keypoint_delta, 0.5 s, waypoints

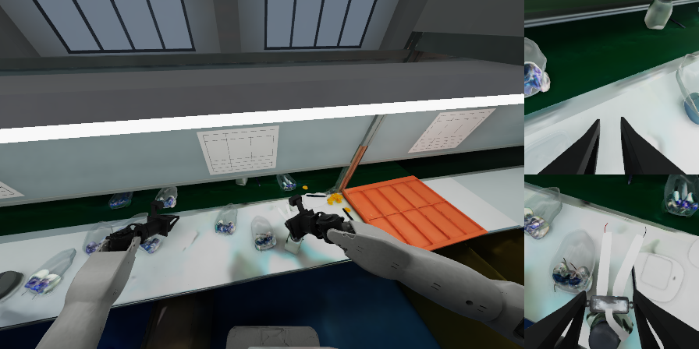R 121 570 314, -35 77 53, 86 4 51, 52. L -397 638 368, 29 59 76, 95 -9 -29, 22. Base. Camera 728, 0 70 71, 100 0 0

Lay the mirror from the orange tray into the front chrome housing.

R446500480508498505481497492 L554499482514502489507506495 B500500500
